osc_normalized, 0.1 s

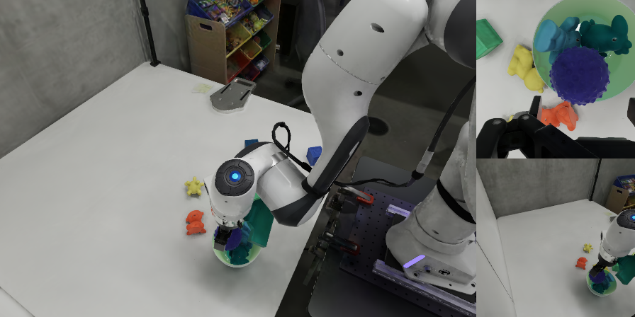R 468 191 162, 17 -18 -97, -16 96 -21, 88. Camera 257 523 892, 32 -58 -75, -88 -47 0

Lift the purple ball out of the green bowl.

[0.008, -0.007, -0.062, 0.000, 0.000, 0.000, -1.00]
